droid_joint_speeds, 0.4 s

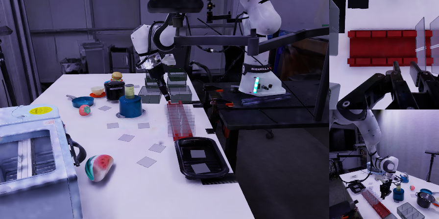R joints 3 25 5 -128 1 131 6, 429 73 85, -39 0 -92, -1 100 1, 22. Camera 500 1313 534, -4 -92 -38, -100 5 0

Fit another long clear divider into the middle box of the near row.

[0.09, 0.02, 0.07, -0.05, 0.01, 0.06, 0.10, 0.75]
